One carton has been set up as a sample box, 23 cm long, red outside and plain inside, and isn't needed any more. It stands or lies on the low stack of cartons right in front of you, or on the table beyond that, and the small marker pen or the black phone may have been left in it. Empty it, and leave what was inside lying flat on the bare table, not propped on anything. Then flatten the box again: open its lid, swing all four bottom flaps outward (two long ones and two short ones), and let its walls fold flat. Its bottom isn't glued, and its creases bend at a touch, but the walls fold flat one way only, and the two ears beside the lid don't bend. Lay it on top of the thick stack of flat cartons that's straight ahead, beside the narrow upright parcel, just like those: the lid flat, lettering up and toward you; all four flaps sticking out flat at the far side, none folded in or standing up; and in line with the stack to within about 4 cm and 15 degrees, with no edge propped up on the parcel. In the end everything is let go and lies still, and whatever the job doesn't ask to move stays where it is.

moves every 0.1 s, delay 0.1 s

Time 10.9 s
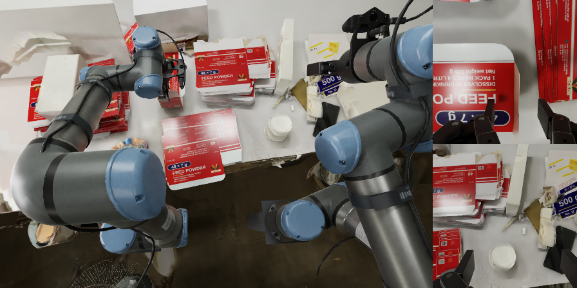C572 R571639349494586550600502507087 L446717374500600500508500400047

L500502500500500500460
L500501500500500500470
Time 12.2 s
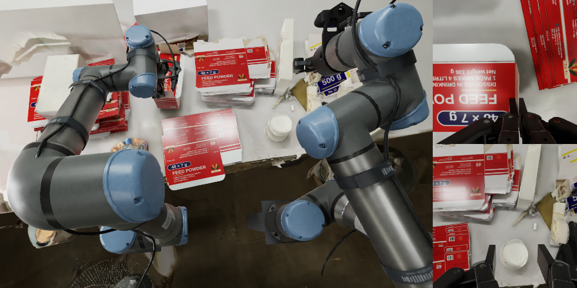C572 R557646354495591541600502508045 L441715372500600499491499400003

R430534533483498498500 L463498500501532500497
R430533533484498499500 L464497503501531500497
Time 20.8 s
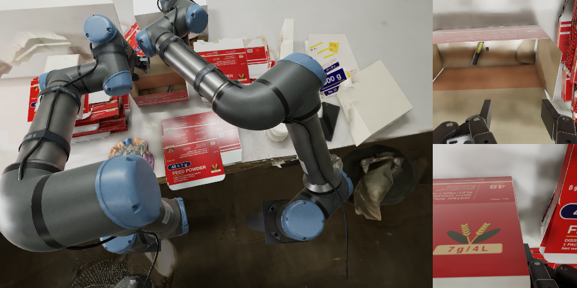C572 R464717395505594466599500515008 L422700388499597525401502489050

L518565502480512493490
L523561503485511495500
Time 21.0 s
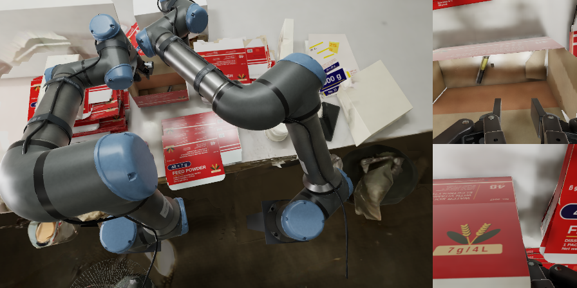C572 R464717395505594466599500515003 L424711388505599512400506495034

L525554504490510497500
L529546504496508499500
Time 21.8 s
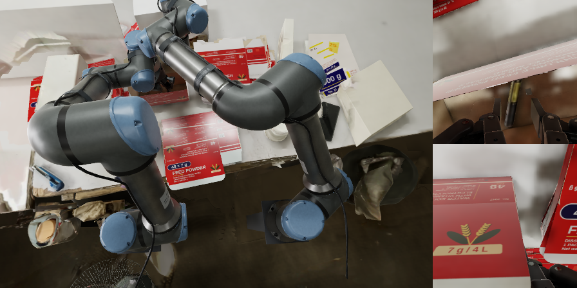C572 R464717395505594466599500515003 L439739391510599499401510511034

L502515499
L501509499
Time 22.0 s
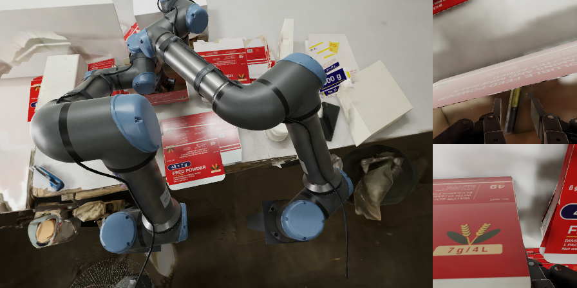C572 R464717395505594466599500515003 L440742391510599499401510512034

L501505499
hold
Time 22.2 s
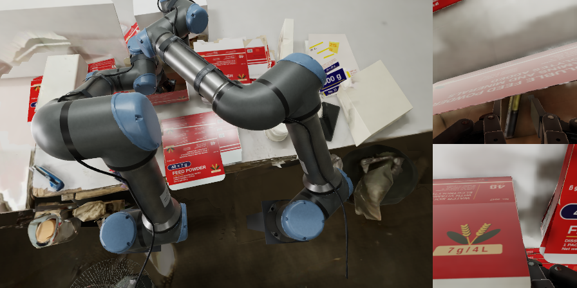C572 R464717395505594466599500515003 L440743391510599499401510512034

hold
L501503499499500500466
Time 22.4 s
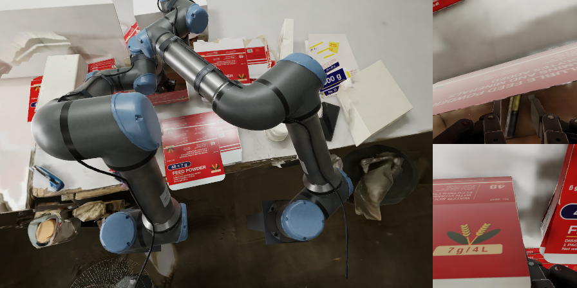C572 R464717395505594466599500515003 L440744391510599499401510511034

L501504499499500500466
L501503499500500500468
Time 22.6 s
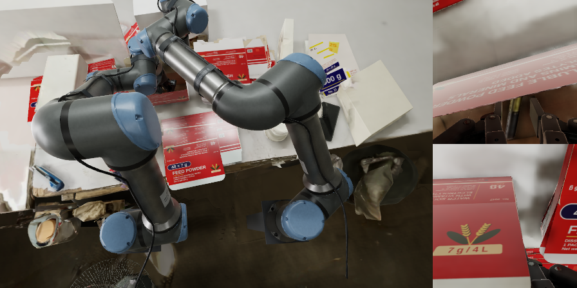C572 R464717395505594466599500515003 L440744391510599499401510511024

L500501501500500500484
L500501500500500500488
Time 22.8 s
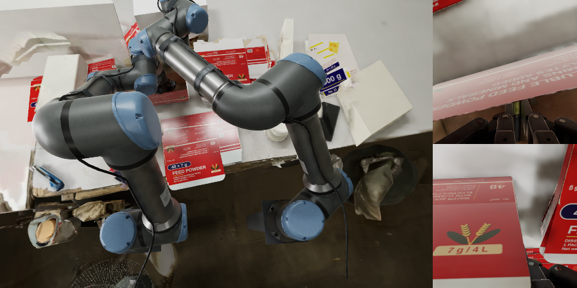C572 R464717395505594466599500515003 L440745391510599499401510511012

L500500500500500500488
L500500500500500500488
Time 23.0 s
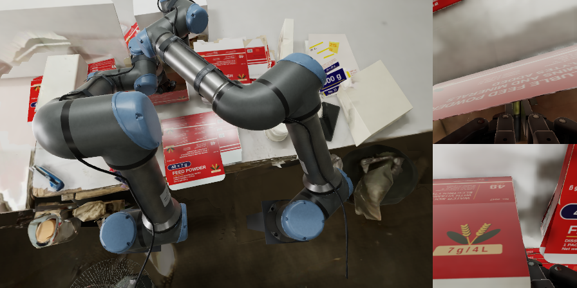C572 R464717395505594466599500515003 L440745391510599499401510511012

hold
hold
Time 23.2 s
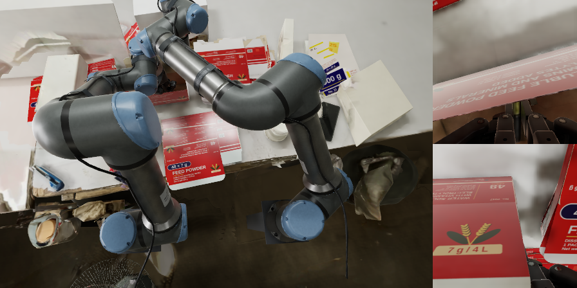C572 R464717395505594466599500515003 L440745391510599499401510511012

hold
hold
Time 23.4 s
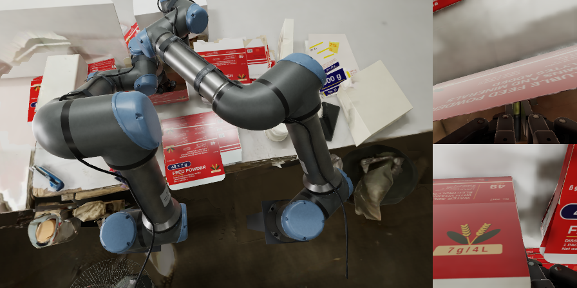C572 R464717395505594466599500515003 L440745391510599499401510511012

L499492500
L498483501
L492471502
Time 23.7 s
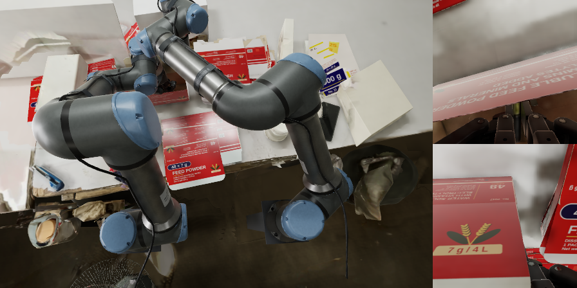C572 R464717395505594466599500515003 L440744391510599498401510511012

L486464502
L475457500
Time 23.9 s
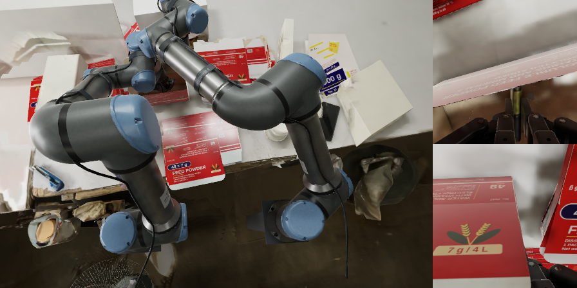C572 R464717395505594466599500515003 L439739391510599498401510511012

L467453498
L463446496501499501490
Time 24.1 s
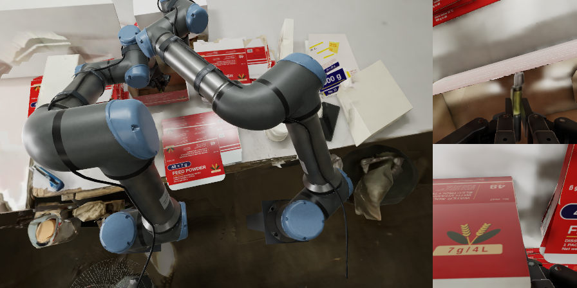C572 R464717395505594466599500515003 L434731390510599498401510511012

L465442494501499503490
L473451472502498505490
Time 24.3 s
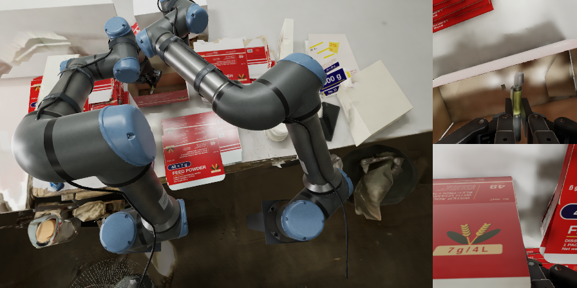C572 R464717395505594466599500515003 L428722389510600498401510511012

L479464451502498506490
L486484432501497505490
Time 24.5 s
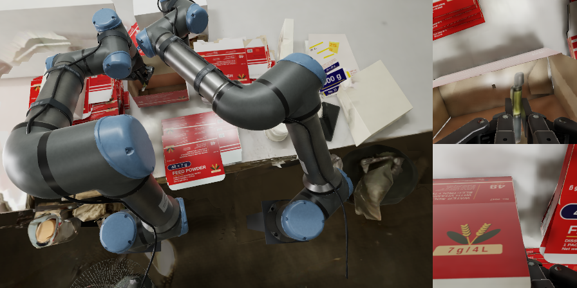C572 R464717395505594466599500515003 L423713383506600499401506510012

L488494430501498505490
L492524443501498504490
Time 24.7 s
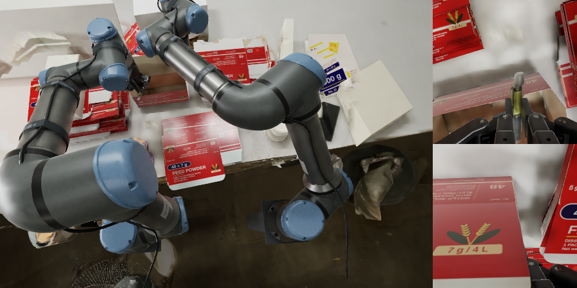C572 R464717395505594466599500515003 L421711371503600499400503508012

L494545459501499503490
L496564482
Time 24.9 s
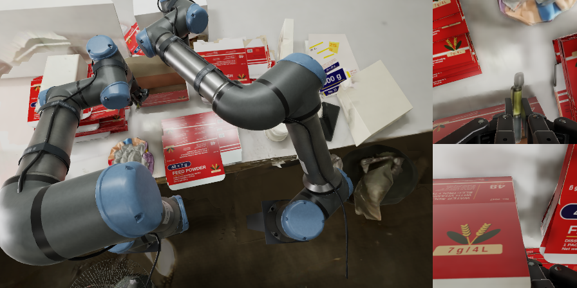C572 R464717395505594466599500515003 L420715360500600500400501507012

L498566493
L499555500
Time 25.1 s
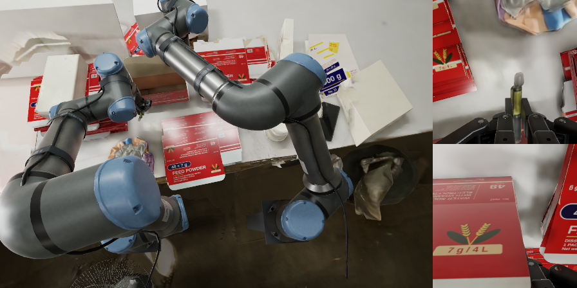C572 R464717395505594466599500515003 L420727357500600500400500507012

L500541499
L500525500
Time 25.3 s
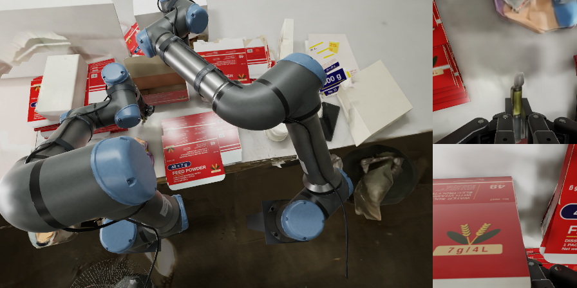C572 R464717395505594466599500515003 L420737357500600500400500507012

L500520500
L500514500
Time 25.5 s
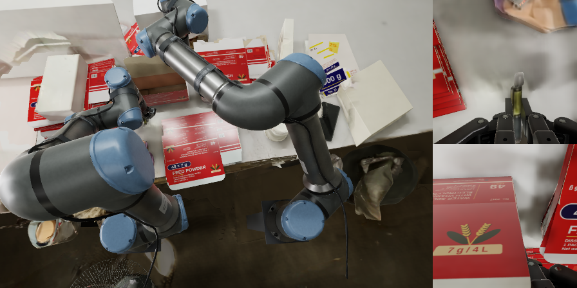C572 R464717395505594466599500515003 L420742357500600500400500507012

L500513500
L500507500
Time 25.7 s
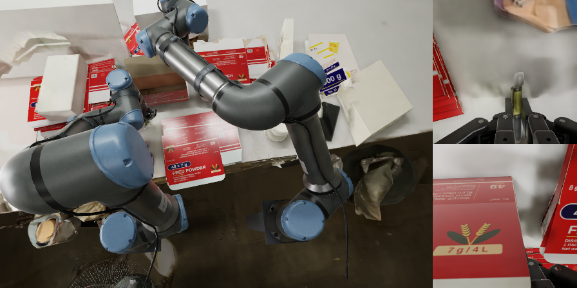C572 R464717395505594466599500515003 L420744357500600500400500507012

L500503500
hold
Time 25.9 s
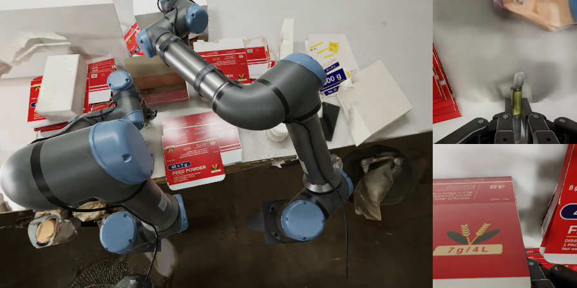C572 R464717395505594466599500515003 L420745357500600500400500507012

hold
L500500499500500500540
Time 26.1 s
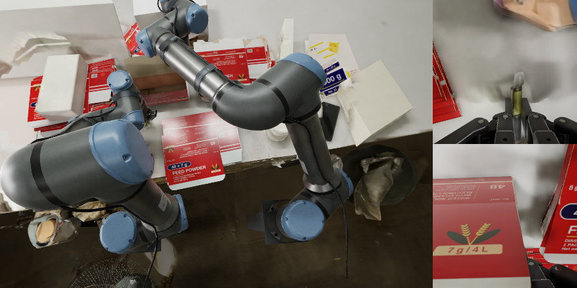C572 R464717395505594466599500515003 L420745357500600500400500507012

L500499499500500500540
R500498499501500500497 L501491500500500500540
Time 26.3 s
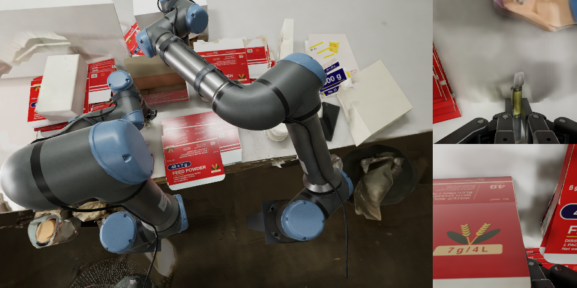C572 R464717395505594466599500515003 L420745357500600500400500507017

R500495498 L501483501501500500540
R500490497503500500497 L503466502501499500540
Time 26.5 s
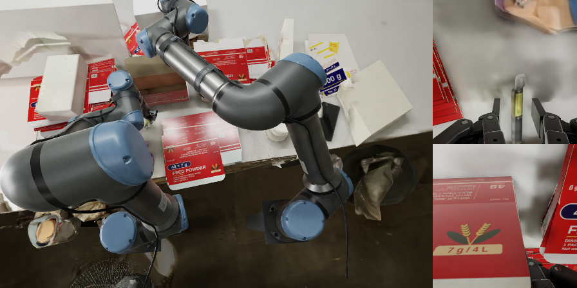C572 R464717395505594466599500515003 L420744356500600499400500507041

R499485496504500500497 L504454502501499500540
R499480495506500501497 L506439504503497500529
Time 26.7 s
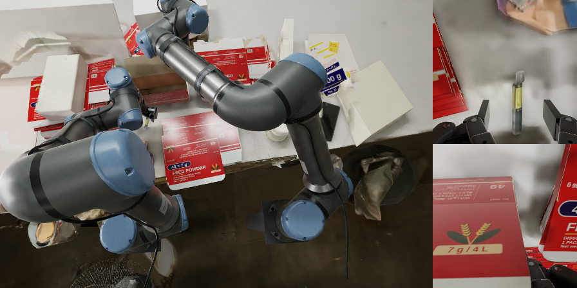C572 R464716394505594468599499515003 L421738356500600500400500506064

R499479495505500501497 L507435504505495500517
R500478494505500501497 L508432504507493500505
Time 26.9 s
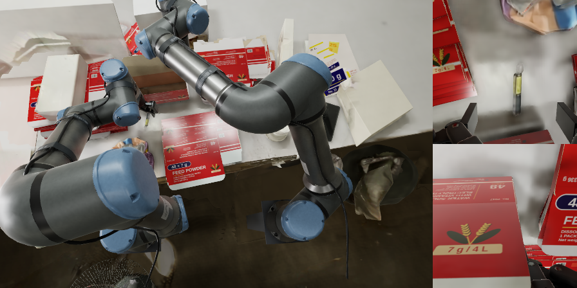C572 R464713393505596471599499515003 L422727357500600501400500504085

R500479495505500501497 L508432504507493501500
R500479494506500501497 L509432505507494501500
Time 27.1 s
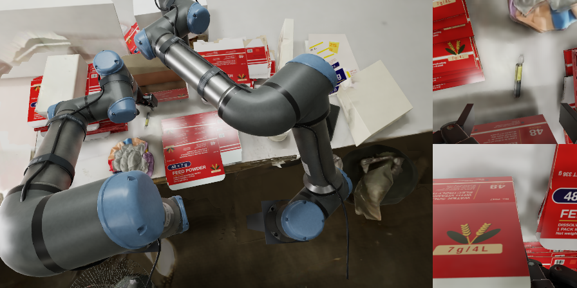C572 R464709393505596473599499515003 L423715357500600505400500500087

R500479495506500501497 L509432506506494500500
R499478494506500501497 L508438518507493500500
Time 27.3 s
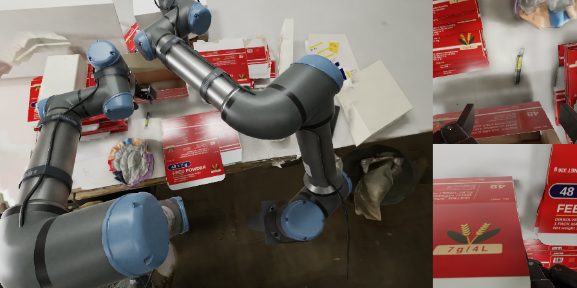C572 R465706392504597477599499515003 L425703358499600509400499496087

R500478495505500501497 L507442530507491500500
R499480495505500501497 L506462544507492500500
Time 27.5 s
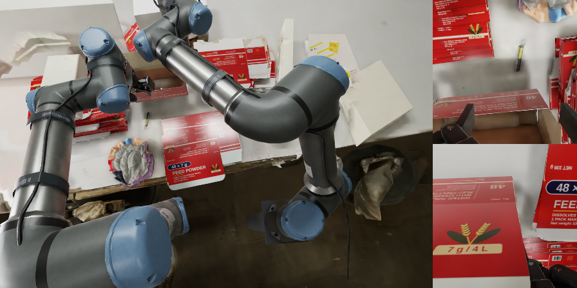C572 R465702391504598480599499515003 L426691362498599513400499491087

R500482495505500501497 L503478550506494500500
R499486496504500501497 L502493542504496500500
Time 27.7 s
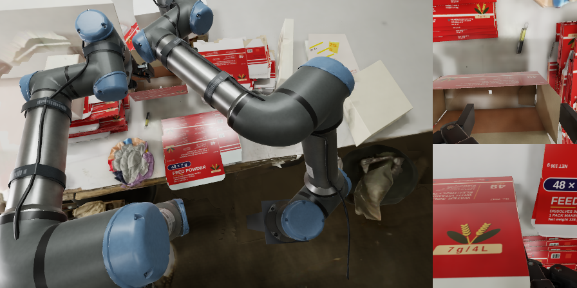C572 R465699390503598483599500515003 L427684370497598517401500486087

R500488497503500501497 L501494530503497500500
R499493499 L500498513
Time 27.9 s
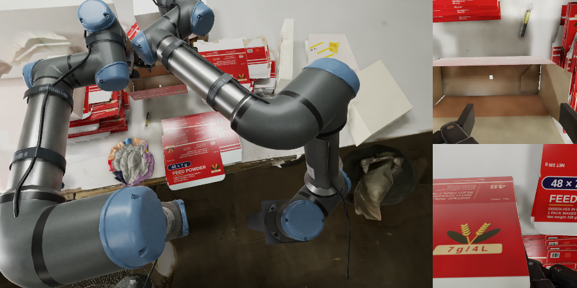C572 R465697389503599485599500515003 L427683377497598520401500483087

R499495499 L500499507
R499497500
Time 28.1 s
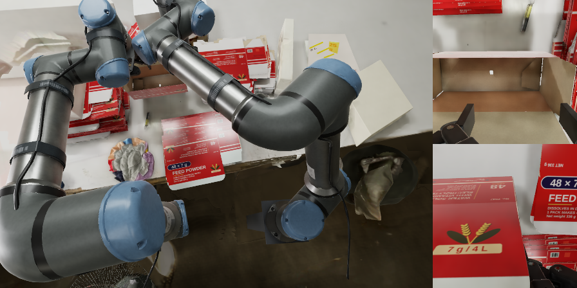C572 R465696389502599486599500515003 L427683379497598520402500482087

R499497500
R499497500
R499498500
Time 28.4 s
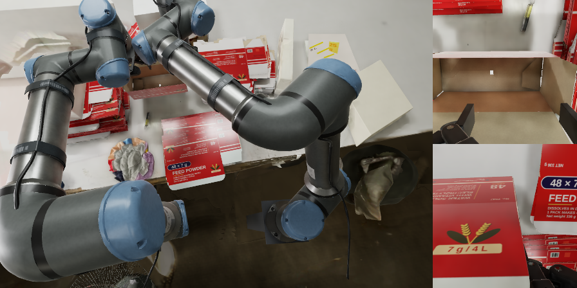C572 R465696389502599486599500515003 L427683379497598520402500482087

hold
hold
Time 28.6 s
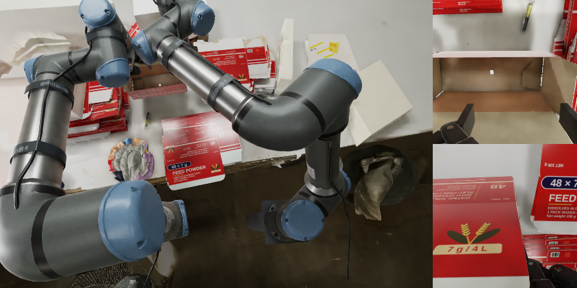C572 R465696389502599486599500515003 L427683380497598521402500482087

hold
L500507502
L499514503
L500533507499501499500
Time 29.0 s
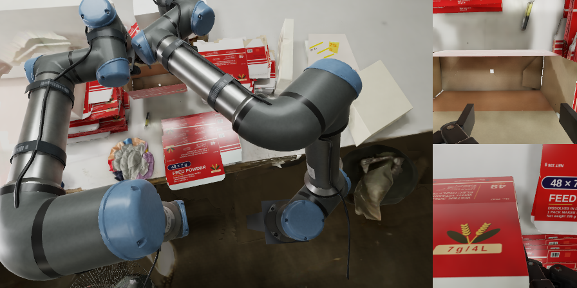C572 R465696389502599486599500515003 L427684380496598521402500482087

L500546510498501497500
L508554512497502495500
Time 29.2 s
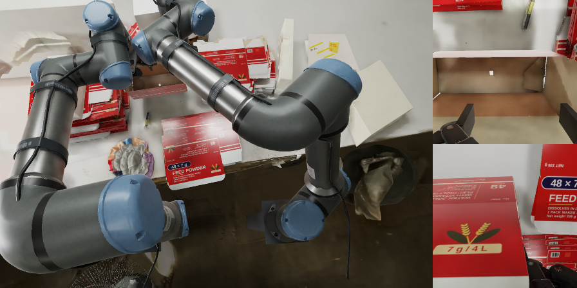C572 R465696389502599486599500515003 L427690382497598521401501483087

L514553511497501493500
L525548510497502491500
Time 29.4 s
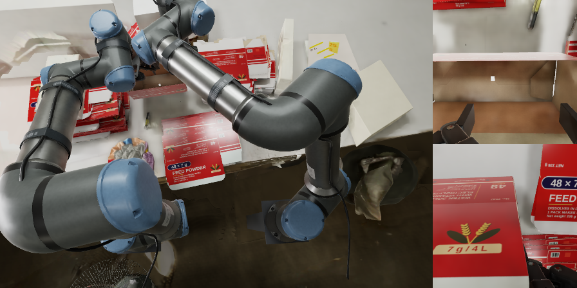C572 R465696389502599486599500515003 L428699384501598519401504484087

L531544510497501490500
L536540509497502489500
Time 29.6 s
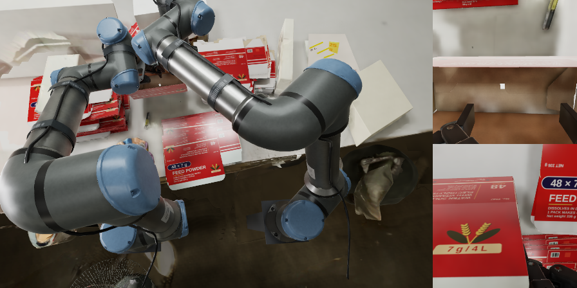C572 R465696389502599486599500515003 L432708387507598518402510485087

L536540509497502489500
L530539507497502491500
